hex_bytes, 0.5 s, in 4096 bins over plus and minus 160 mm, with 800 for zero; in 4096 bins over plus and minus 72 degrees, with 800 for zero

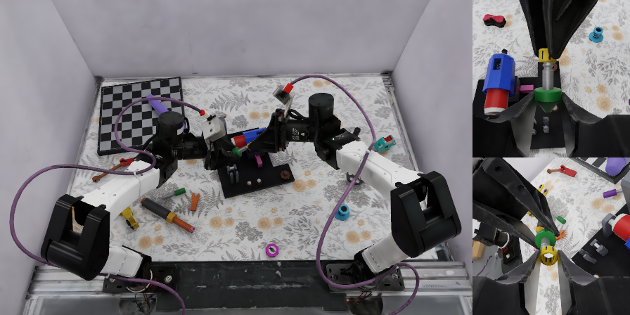R 33 731 485, -96 21 19, 28 59 76, 19. L -20 758 471, 96 22 20, 21 0 -98, 29. Camera 963, -2 86 51, 100 2 0

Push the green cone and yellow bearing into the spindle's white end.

8027FA7FD7FD805801F4A7EE7F67FE8087FC7FCD5E
